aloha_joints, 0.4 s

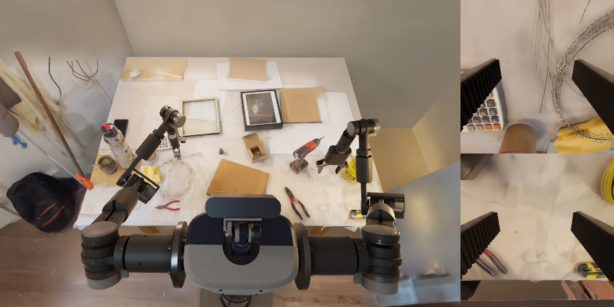R joints -57 62 89 -102 34 135 11, 456 -426 106, -3 0 -100, -1 -100 0, 75. L joints -134 -86 129 -72 -30 105 43, 601 312 40, 0 0 -100, -98 -19 -1, 73. Camera -165 15 1293, 52 2 -85, 1 -100 -1
[-2.345, -1.492, 2.250, -1.249, -0.520, 1.830, 0.752, 0.97, -0.993, 1.088, 1.548, -1.785, 0.599, 2.354, 0.189, 1.00]

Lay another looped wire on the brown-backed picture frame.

[-2.296, -1.463, 2.240, -1.288, -0.507, 1.815, 0.741, 1.00, -0.993, 1.088, 1.548, -1.785, 0.599, 2.354, 0.189, 1.00]
